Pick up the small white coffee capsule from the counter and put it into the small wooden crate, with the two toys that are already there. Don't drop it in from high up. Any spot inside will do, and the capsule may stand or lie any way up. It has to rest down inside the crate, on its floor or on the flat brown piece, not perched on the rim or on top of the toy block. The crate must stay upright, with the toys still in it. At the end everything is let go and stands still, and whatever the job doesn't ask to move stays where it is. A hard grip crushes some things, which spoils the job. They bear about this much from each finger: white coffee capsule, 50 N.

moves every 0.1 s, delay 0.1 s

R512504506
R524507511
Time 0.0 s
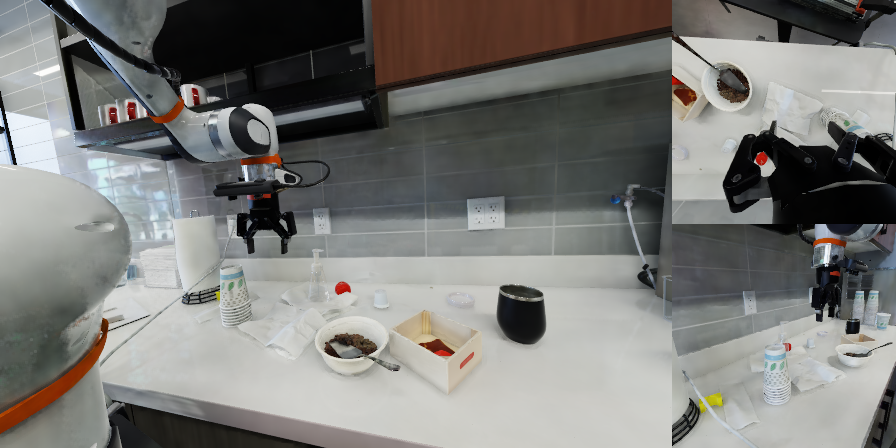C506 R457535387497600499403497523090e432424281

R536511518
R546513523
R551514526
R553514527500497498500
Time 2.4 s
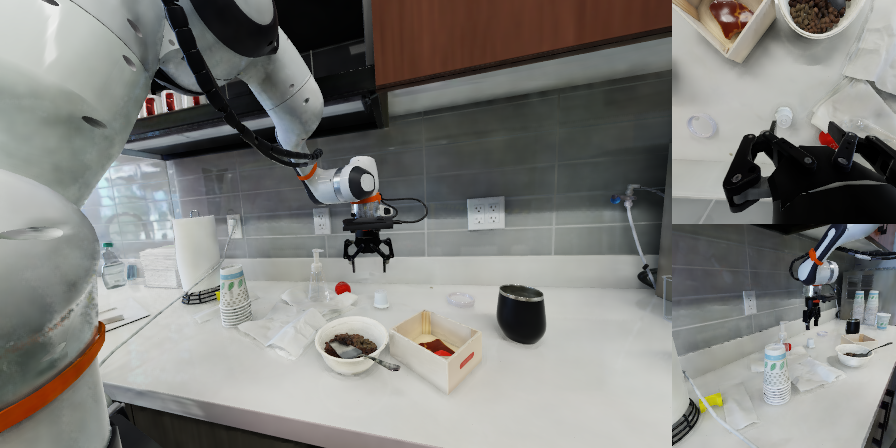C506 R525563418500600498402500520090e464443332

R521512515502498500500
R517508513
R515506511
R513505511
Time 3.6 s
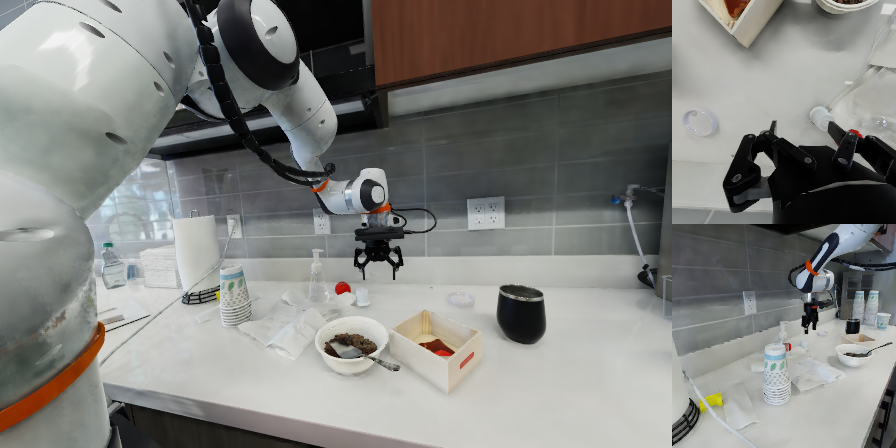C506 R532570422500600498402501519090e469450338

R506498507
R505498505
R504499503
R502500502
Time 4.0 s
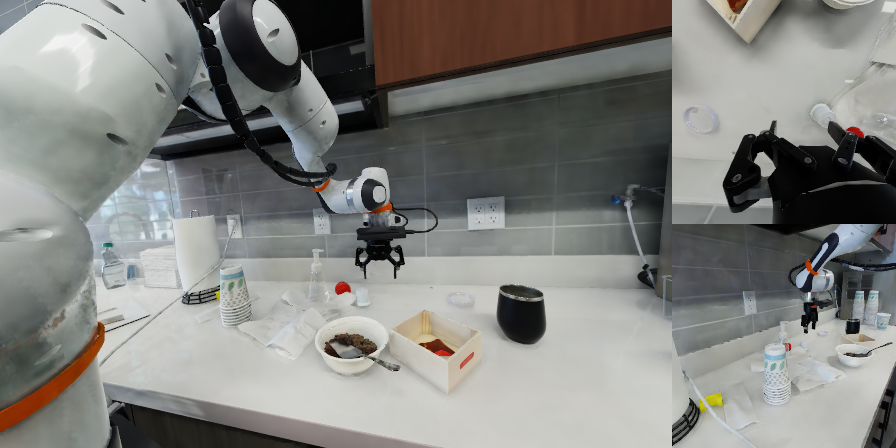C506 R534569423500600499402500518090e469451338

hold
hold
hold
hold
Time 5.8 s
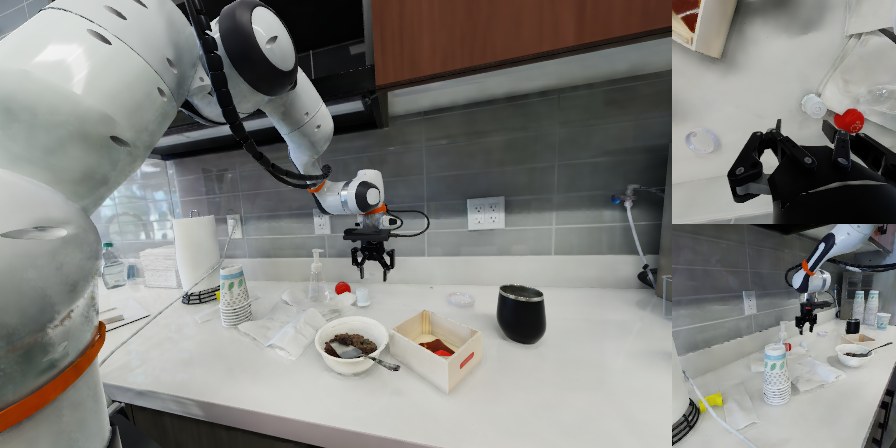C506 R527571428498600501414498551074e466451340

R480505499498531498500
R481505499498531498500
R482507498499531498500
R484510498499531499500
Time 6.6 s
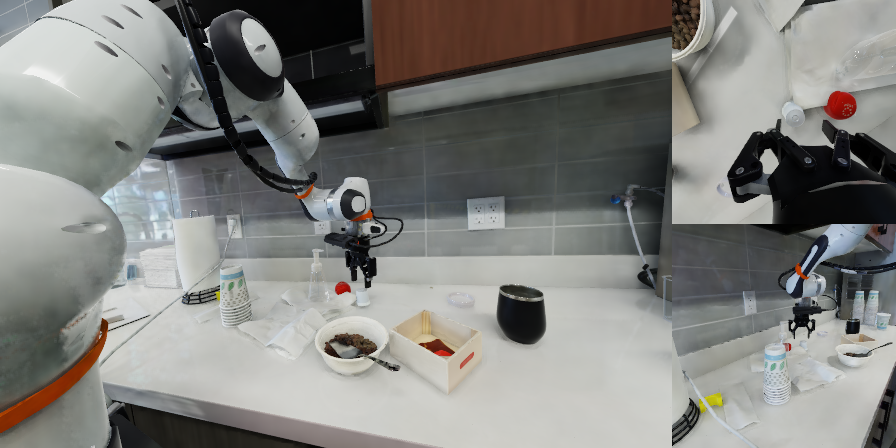C506 R518576431498600501457498590074e461452343

R498518495498522498500
R499517495499516499500
R500512496499510499500
R501511495499507499500
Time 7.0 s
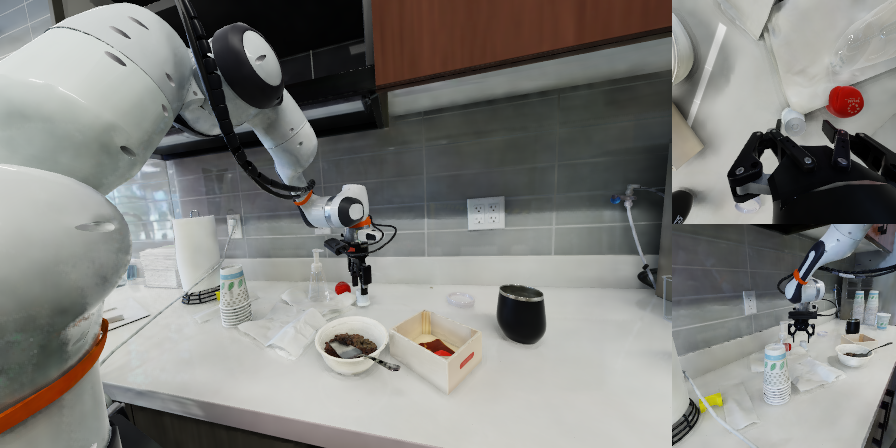C506 R517581430498600501472499596074e460454346

R501509495499505498500
R501509496499503498500
R501509496499503498500
R500510496499502499500
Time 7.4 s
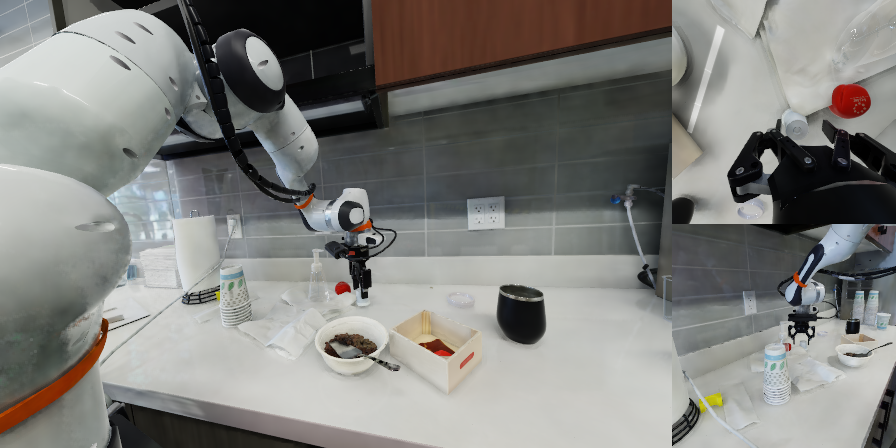C506 R518583430499600501474499597074e460455346

R500508496
R500506497
R500503497
R500501498
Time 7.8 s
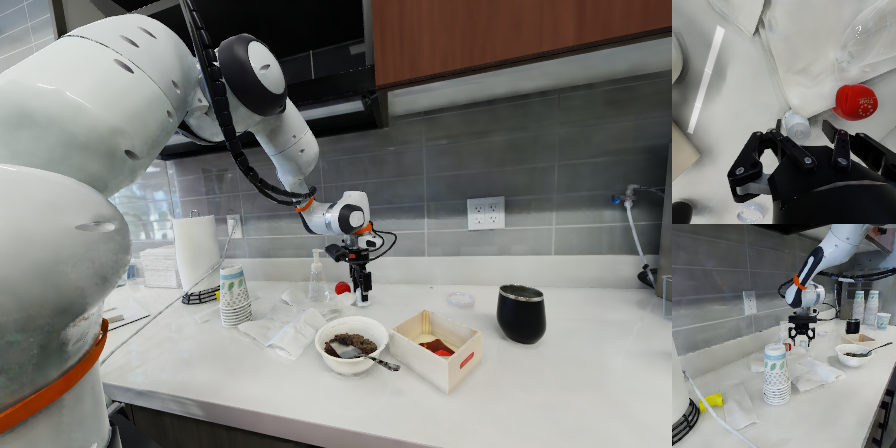C506 R518585430498600500474499597074e460456347

R500501498
R500501498
R500501498
R500501498
R500501498
R500500498
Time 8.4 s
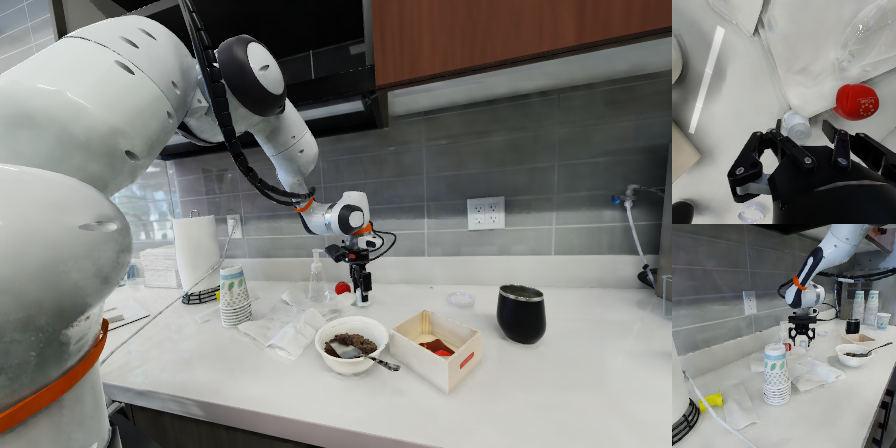C506 R518585430499600500475500597074e460456347

hold
hold
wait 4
R502498499500500500493
R506496497500500500493
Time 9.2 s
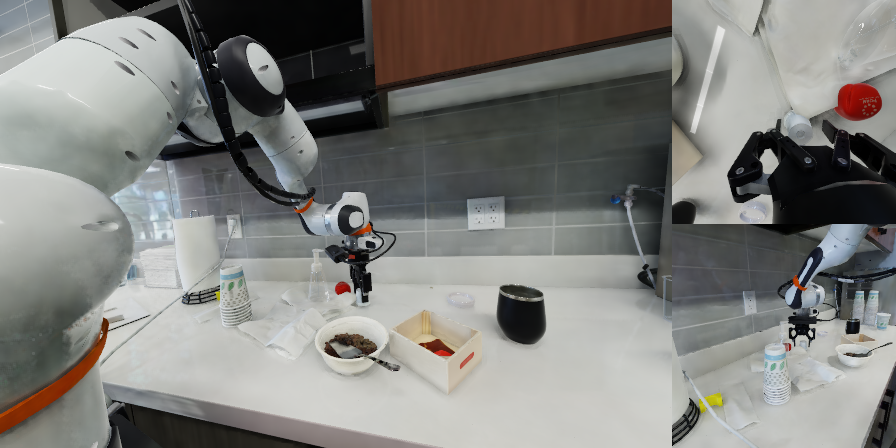C506 R518586429499600500476500597074e460456348

R505496497500500500460
R504496498500500500460
R502497499500500500460
R501497500500500500460
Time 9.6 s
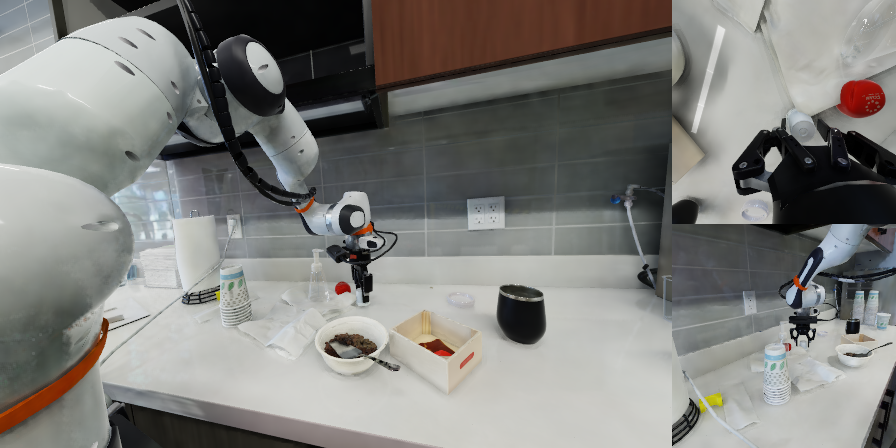C506 R519586429500600500476500597050e460456348

R500497500500500500460
R500497500500500500460
R500497500500500500464
R500497500500500500464
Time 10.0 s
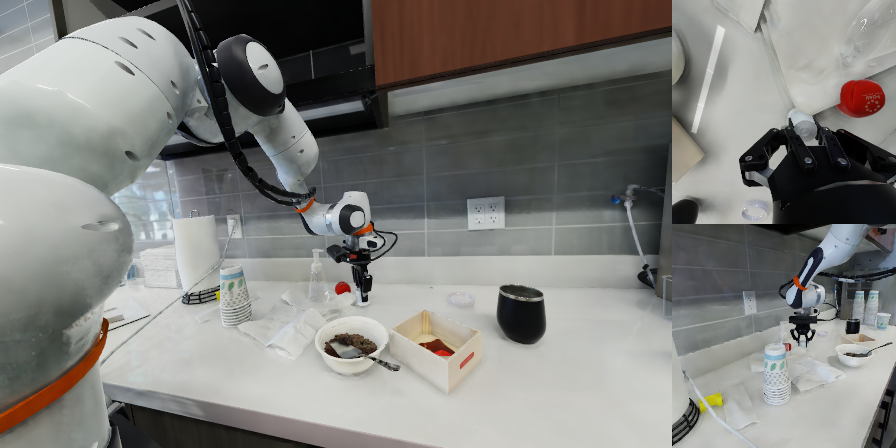C506 R519585429500600500476500597036e460456347

R500497500500500500464
hold
hold
hold
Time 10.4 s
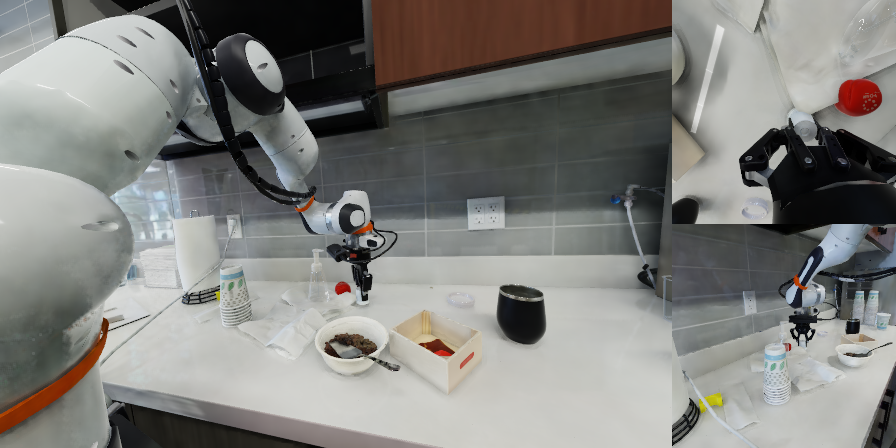C506 R519585429500600500476500597036e460455347

R500501498
R503490497
R507479495
R511467493
R513458491
R514455487499497501490
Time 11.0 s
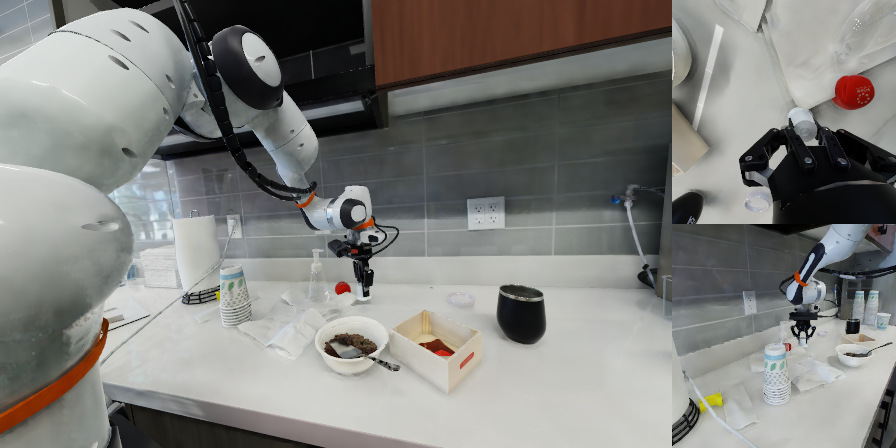C506 R522578429500600501478499597036e460453345

R515455484499496501490
R517460478499491501490
R518464472498487500490
R517472465498483500490
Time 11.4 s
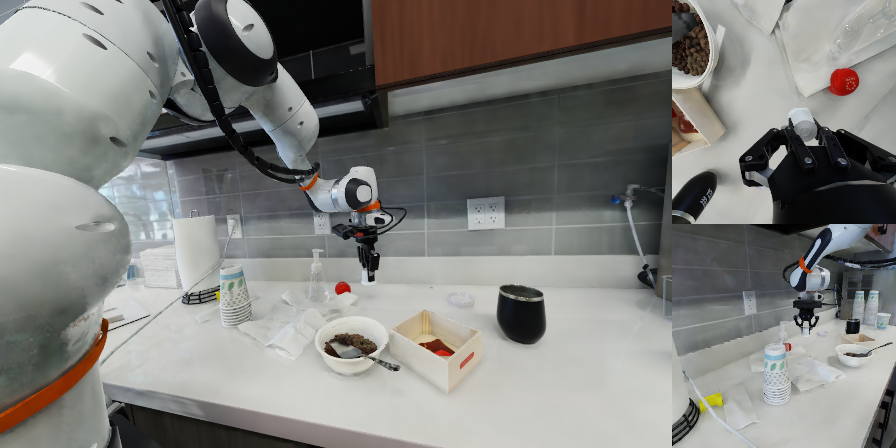C506 R527565425500600501474499596036e460447339

R516477461498480500490
R514485456499478501490
R513489454499476501490
R512494452499475501490
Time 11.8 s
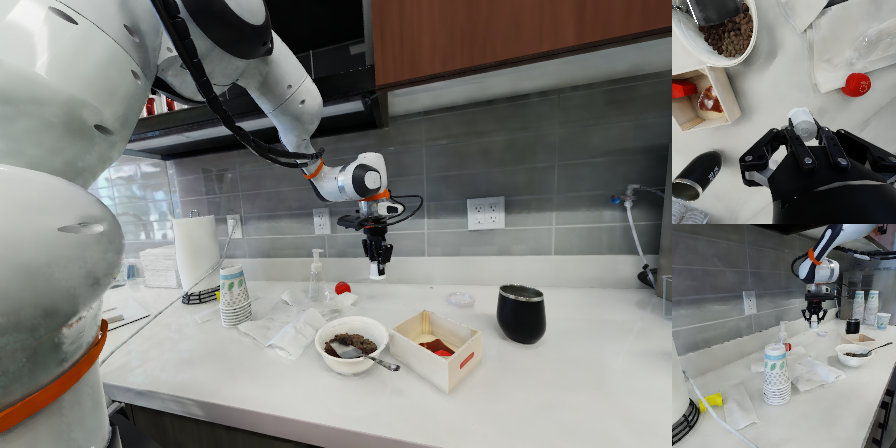C506 R532559414500600500457500590036e461442332

R512497452499474500490
R511499453500473499490
R512501455501472499490
R512501456501471499490
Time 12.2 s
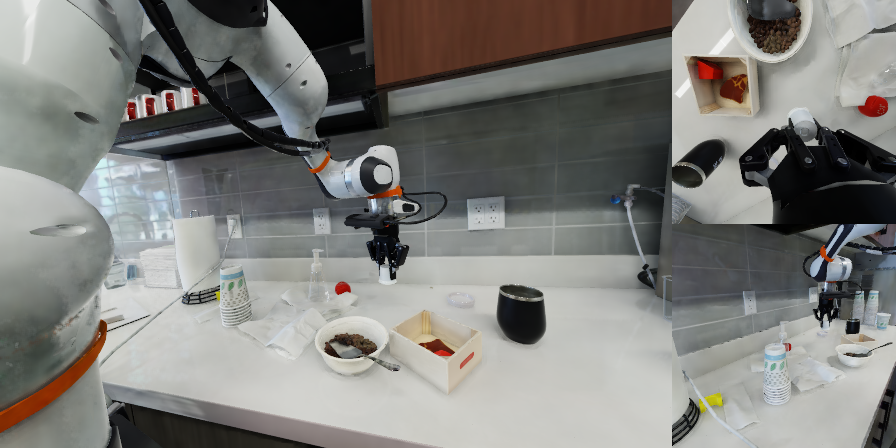C506 R536559400499600499437500578036e461438326

R512501456501471499490
R513500457501472499490
R513500458501472499490
R513499458502473498490
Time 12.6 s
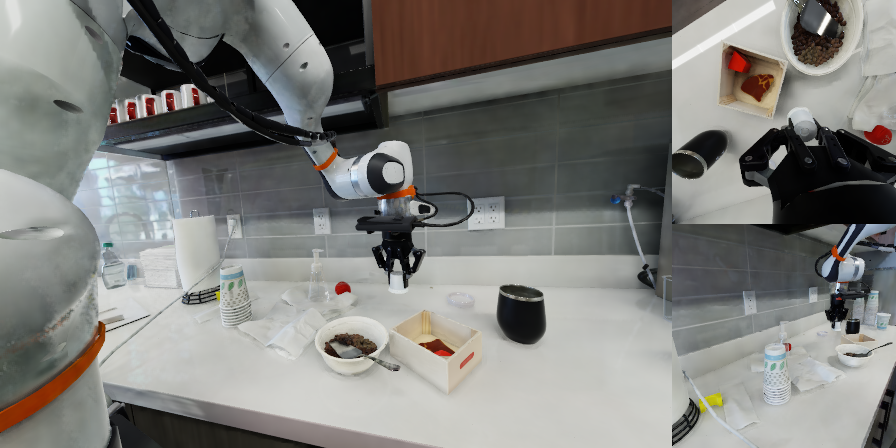C506 R540560386498600498419500559036e462435320

R513499461502475498490
R509499471502481498490
R508499475501484498490
R508499480501486498490
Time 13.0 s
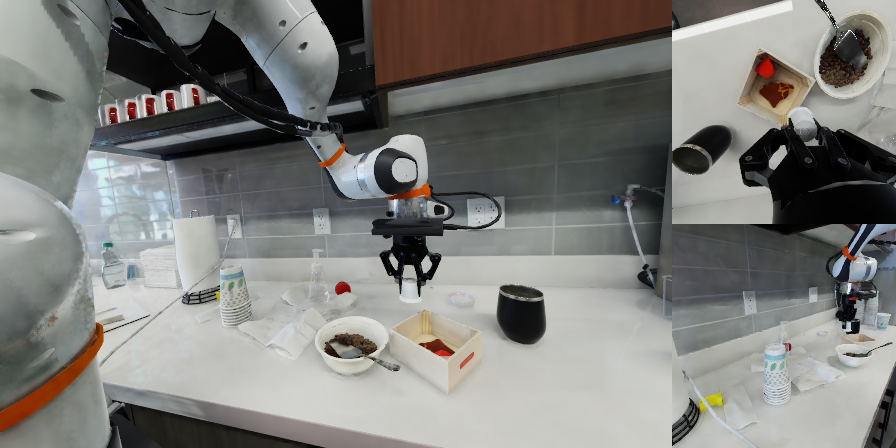C506 R543560375498600499410499543036e462433315

R508499481501487498490
R509499483501489498490
R508499488501491498490
R508499490501492498490
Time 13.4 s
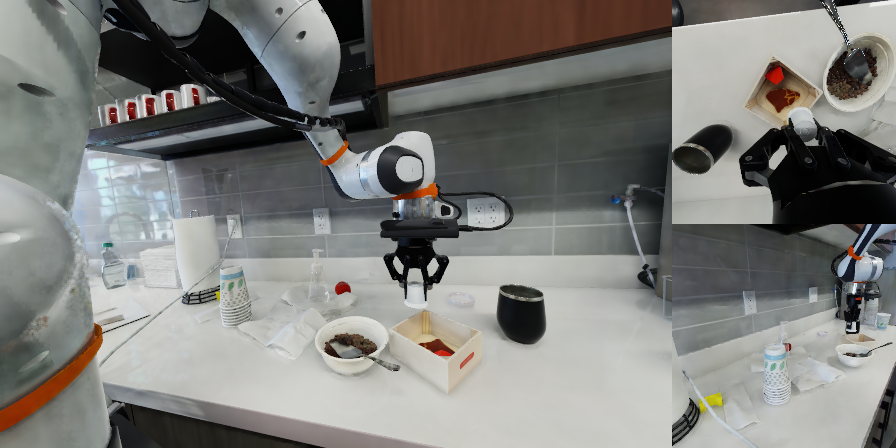C506 R544560370498600499406499535036e462432312

R508499491501492498490
R508499491501492498490
R508499490500492498490
R508498490500493498490
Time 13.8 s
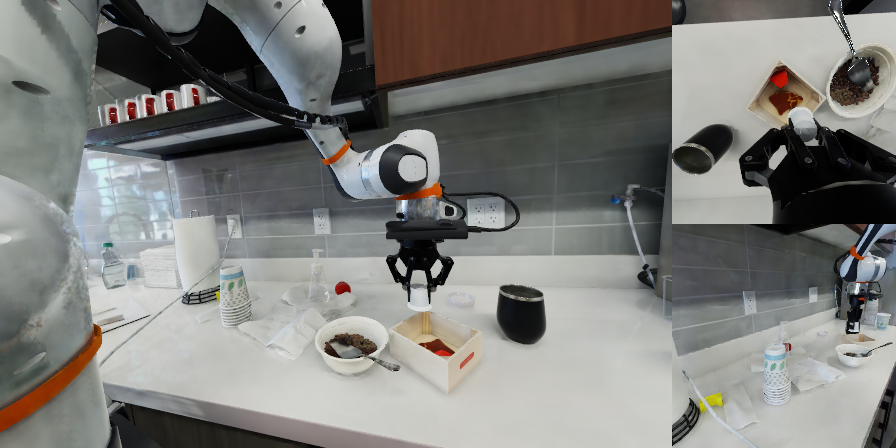C506 R544561367498600499405498531036e462432311

R508498491501493498490
R507498494501494498490
R507498496501495498490
R506498498501496498490
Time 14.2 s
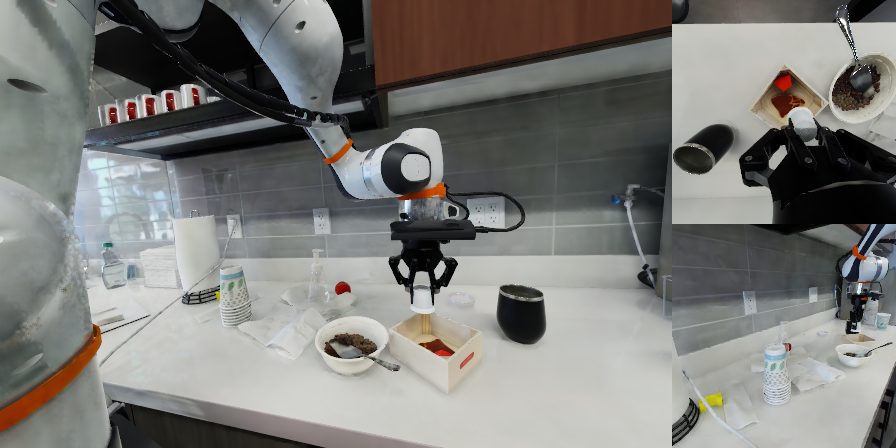C506 R545561365498600499404498527036e462432311

R506498499501497498490
R506499499501497498490
R506499499501497498490
R505499499
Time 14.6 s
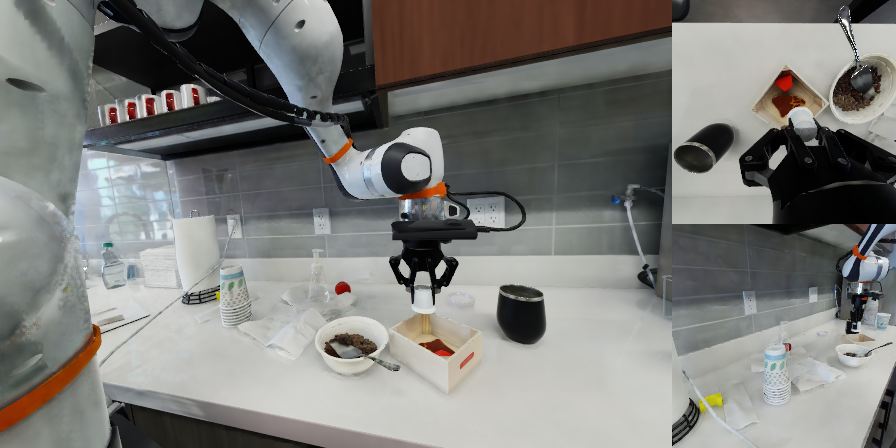C506 R546560365499600500403499526036e462432310

R503499500
hold
hold
hold
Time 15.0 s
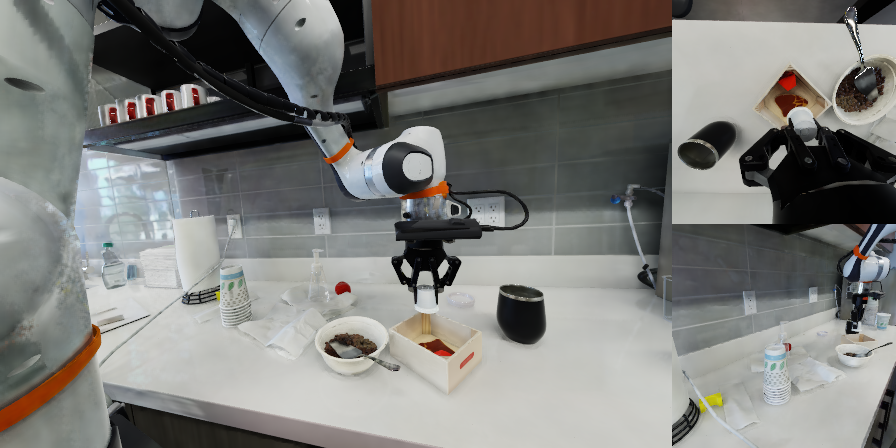C506 R547560365500600500403500525036e462432310

hold
hold
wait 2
R503512497
R507523494
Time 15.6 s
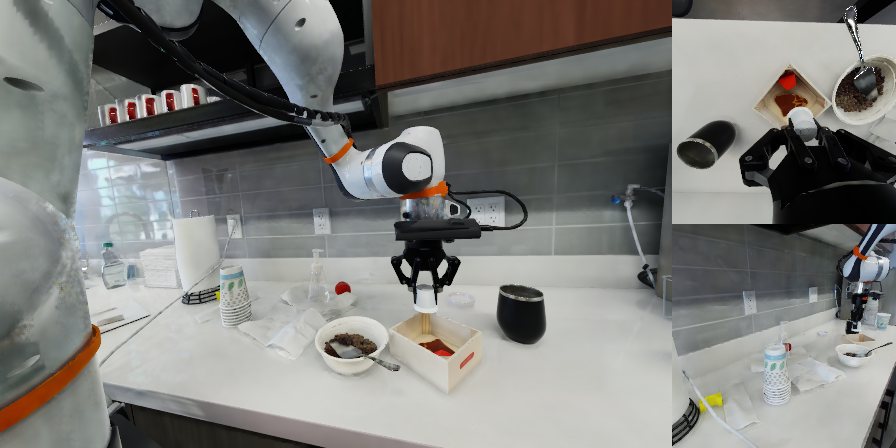C506 R547560365500600500403500524036e463432310

R508534493
R508540495
R507538499
R505534503
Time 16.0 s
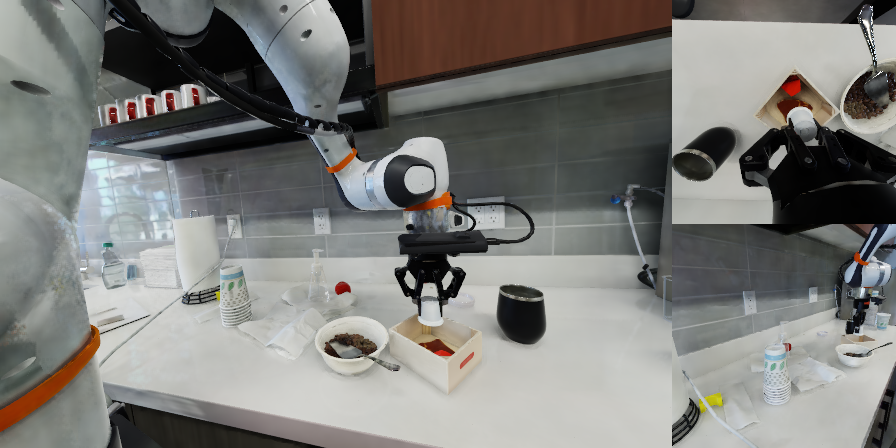C506 R548568362501600499403501524036e465434312

R504529505
R504524506
R504520506
R504517505
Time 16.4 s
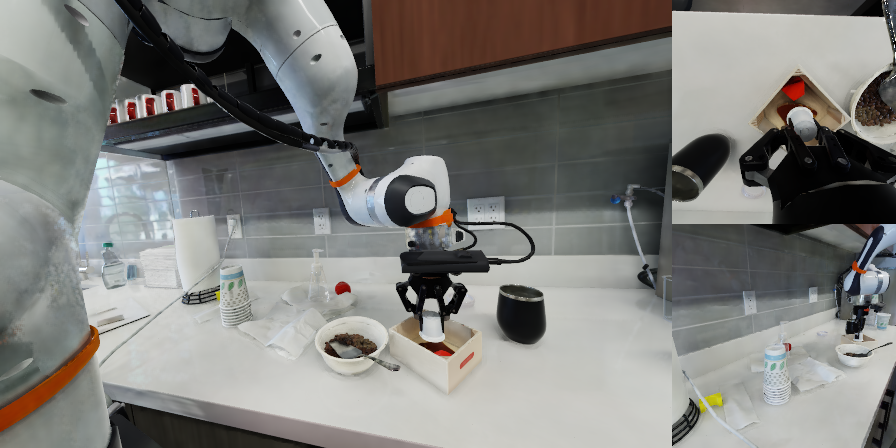C506 R548575362501600499403501524036e468436316

R504516505
R504516505
R504516505
R504515505
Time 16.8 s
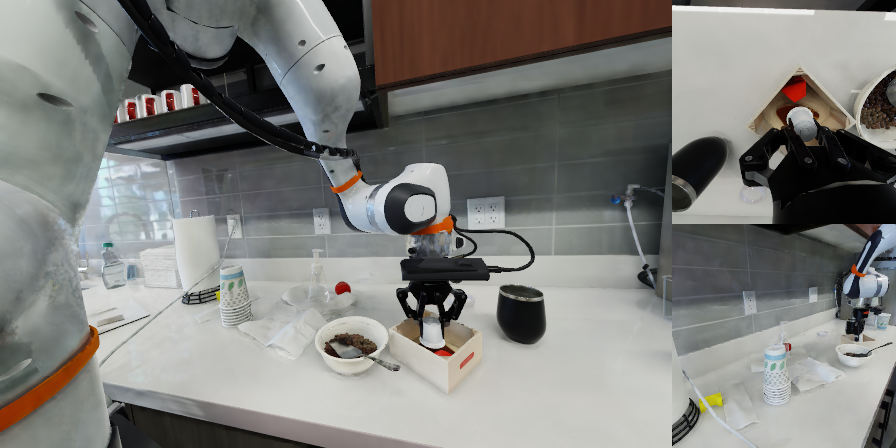C506 R548578362501600499403501524036e469437317

R504512505
R504510505
R504507506
R504506506
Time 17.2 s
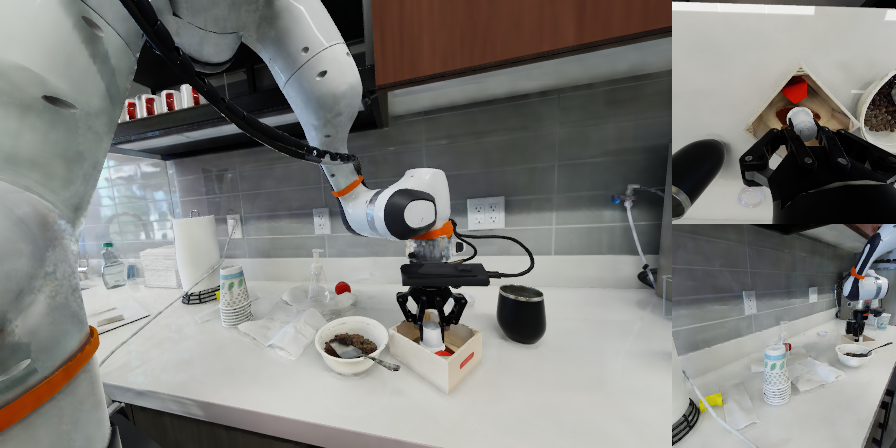C506 R548580362501600499403501524036e470438318

R504506506
R505506505
R505505505
R505504504
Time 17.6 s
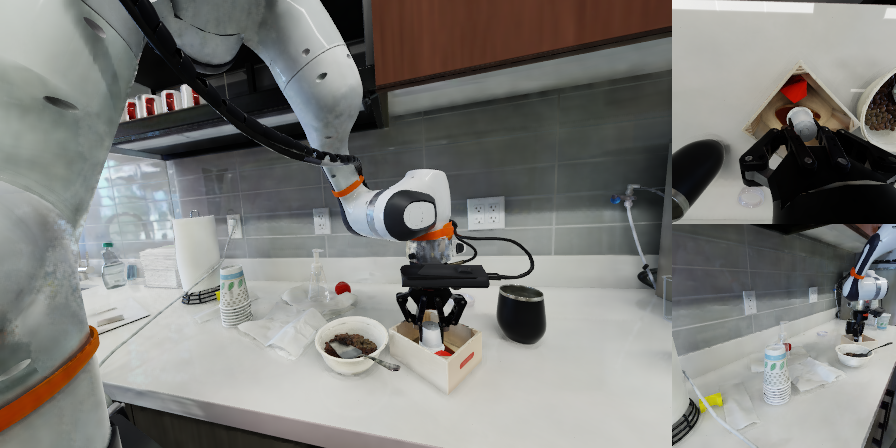C506 R548580362500600500403500524036e471439318

R503503502
R502501501
hold
hold
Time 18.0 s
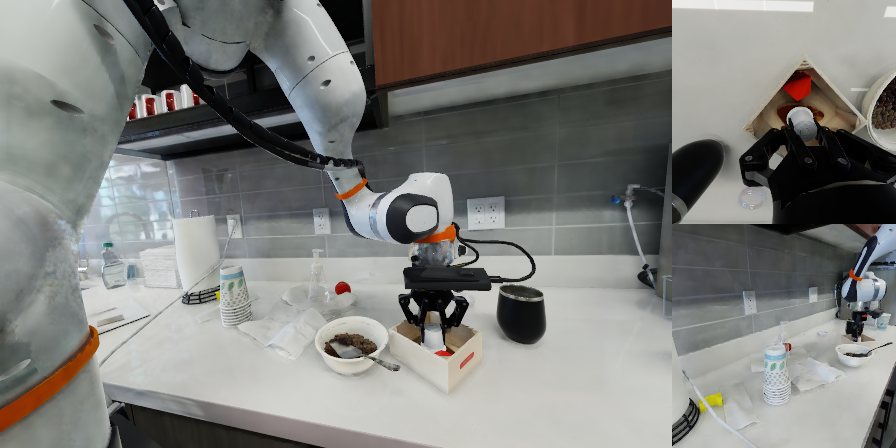C506 R549581363500600500403500525036e472440319

R499498499
R498498499
R498499499
R498499499
R498499499
R498498499
R498499499
R498499499
R498499499
R498499499
R498499499
R498499499
R498499499
R498499499499500500520
R498498499499500500520
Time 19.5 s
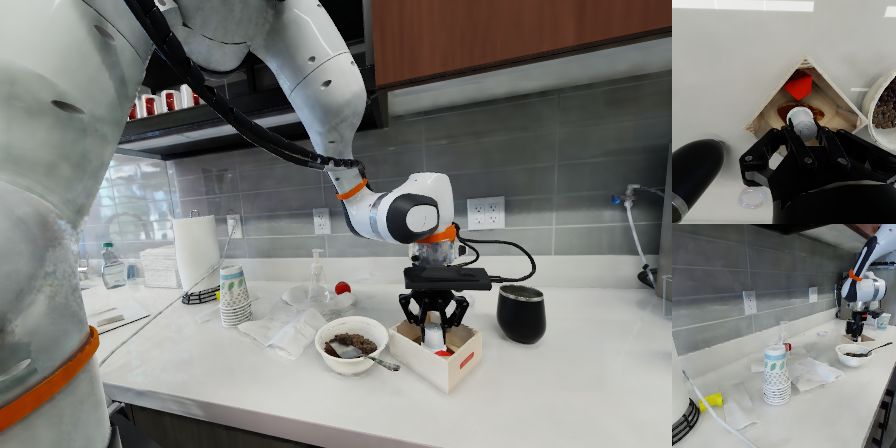C506 R549581363500600500403500525036e472440319

R499498499499500500520
R499499499499500499513
hold
hold
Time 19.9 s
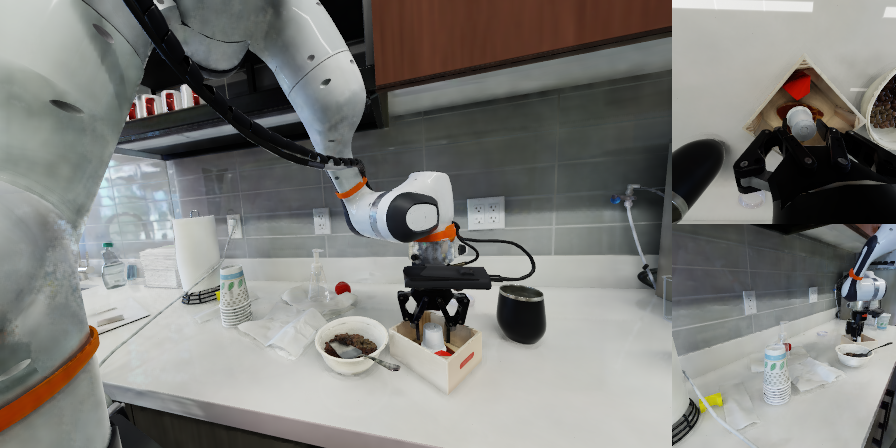C506 R549581363500600500403500525056e471439319

hold
R502500499
R502500499
hold
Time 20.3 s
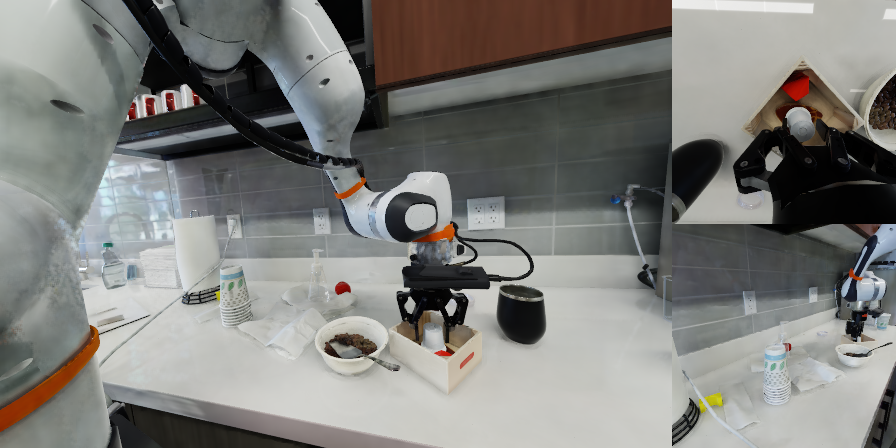C506 R549581363500600499403500524056e471439319

hold
hold
R501491501
R501482501
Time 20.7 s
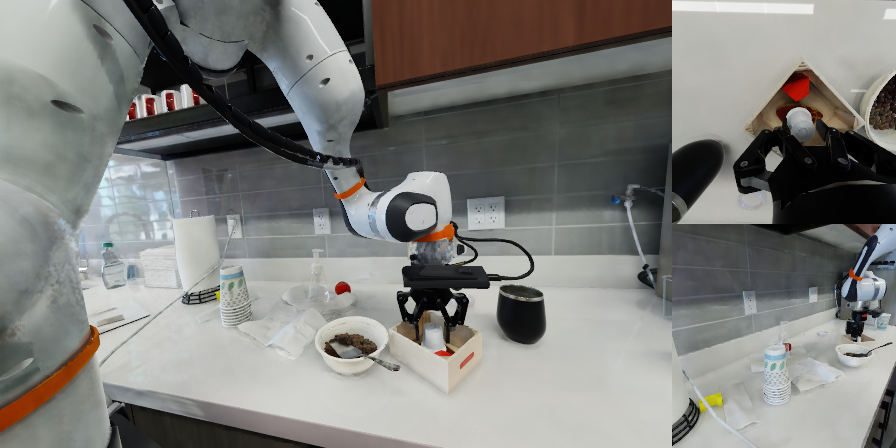C506 R549581363500600499403501525056e471439319

R501468501
R499457500
R496451499500500502534
R495449499500500502534
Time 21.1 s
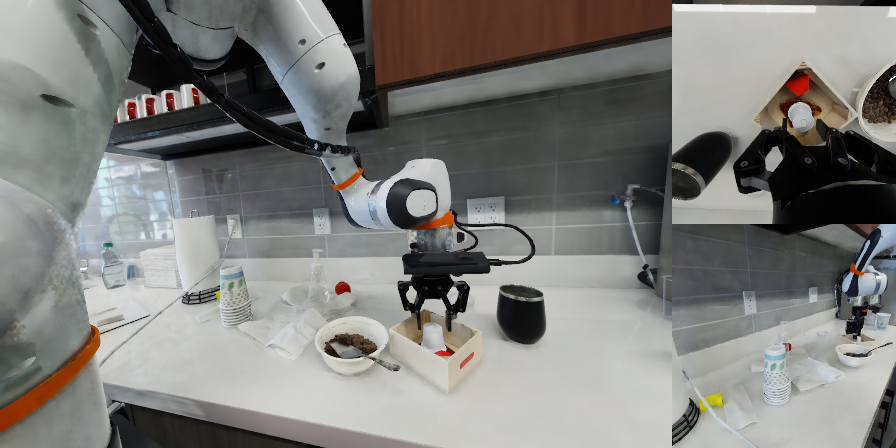C506 R550571363502600499403502525058e467436315

R495454499500500502531
R496459499500500502522
R497474499500500502513
R498486499
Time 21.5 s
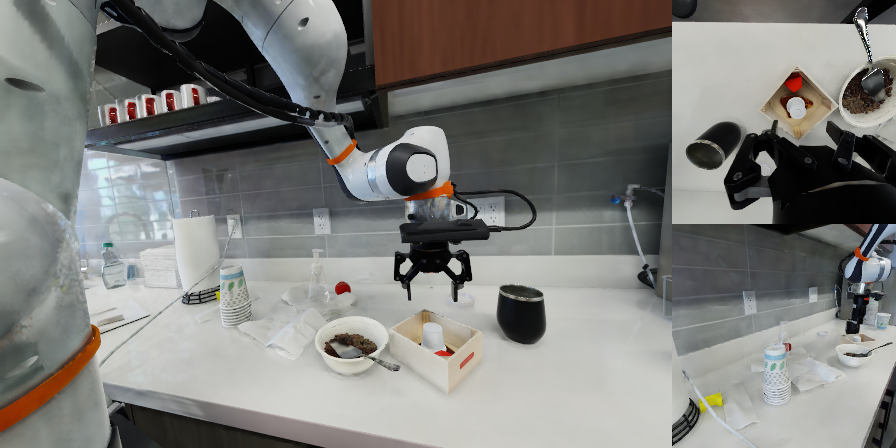C506 R549558363502600501403502525090e462432310

R499496500
hold
R499502500
hold
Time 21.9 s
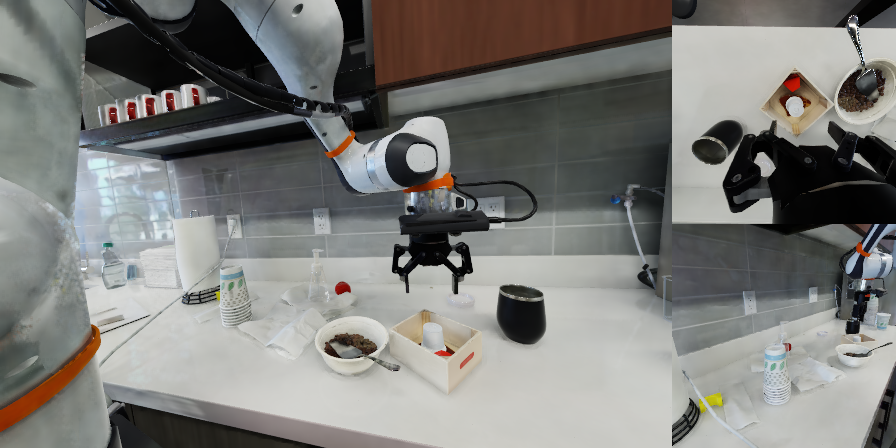C506 R549557363501600501403501525090e461431308

R501501501
R502500502
R503500502
R503500502
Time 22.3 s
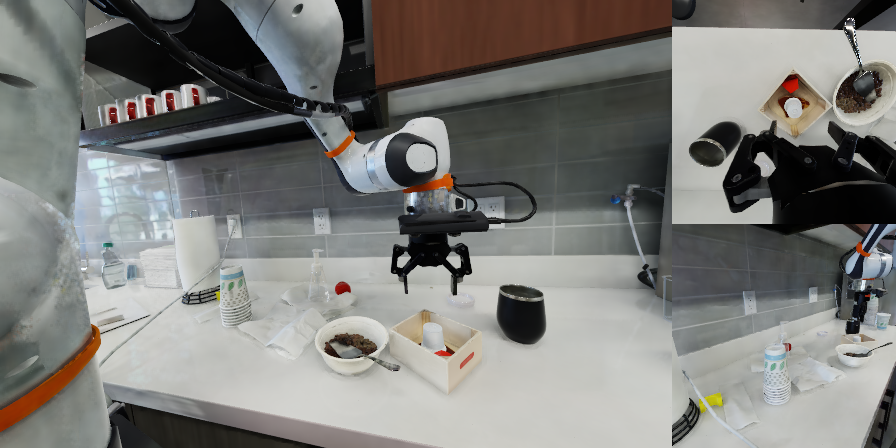C506 R548557363500600500403500525090e461431308

R503501502
R502501501
hold
hold
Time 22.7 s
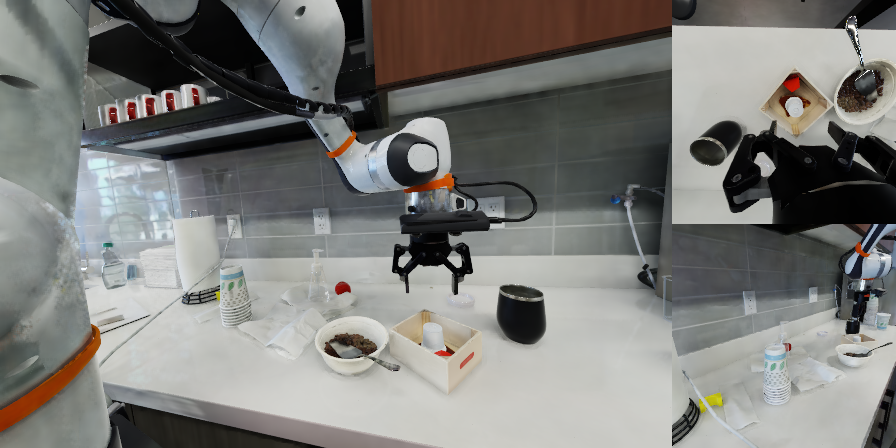C506 R549557363500600500403500525090e462431309

hold
hold
hold
hold
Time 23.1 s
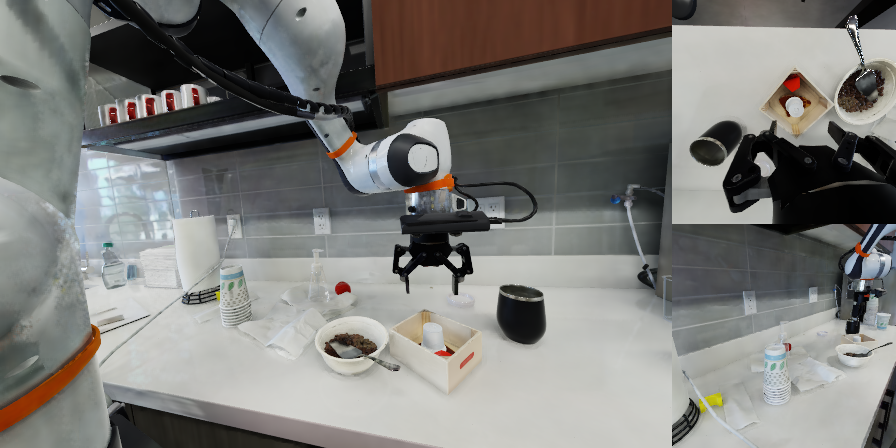C506 R549557363500600500403500525090e462431309

hold
hold
hold
hold
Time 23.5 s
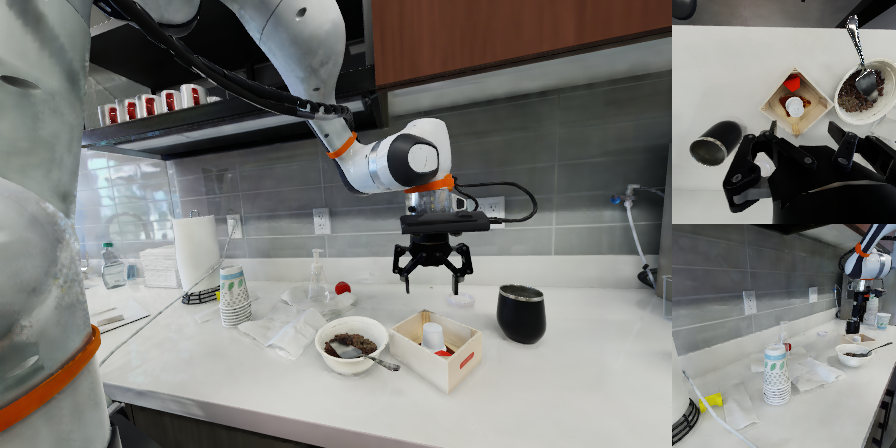C506 R549557363500600500403500525090e462431309

hold
hold
hold
hold
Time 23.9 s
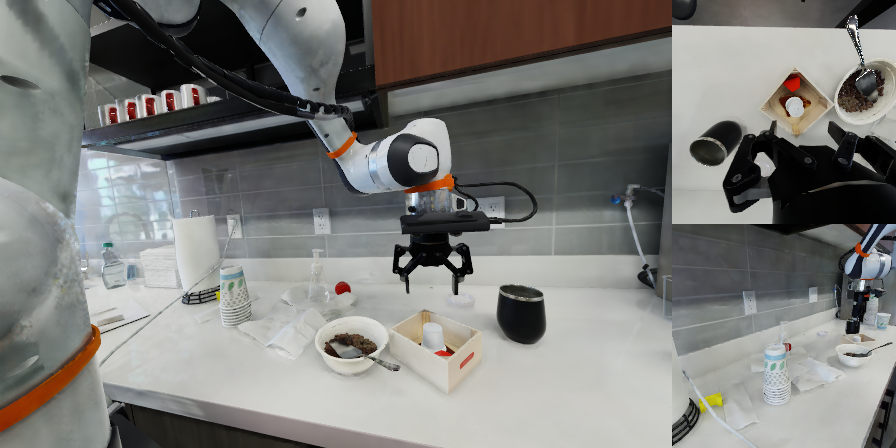C506 R549557363500600500403500525090e462431309

done
